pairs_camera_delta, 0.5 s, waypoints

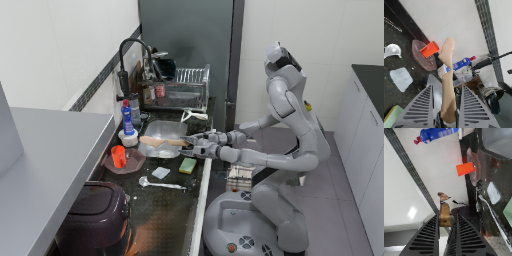R -22 84 1937, -89 9 -44, -7 94 34, 39. L -56 90 1868, -79 -13 60, 11 -99 -7, 64. Camera 1327, 0 -83 -56

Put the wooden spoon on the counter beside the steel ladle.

R: position x=+0 y=+0 z=+0 rotation rx=+0.0 ry=+0.0 rz=+0.0 grip=-19 | L: position x=-45 y=-6 z=+30 rotation rx=-0.3 ry=-1.6 rz=-0.5 grip=+1
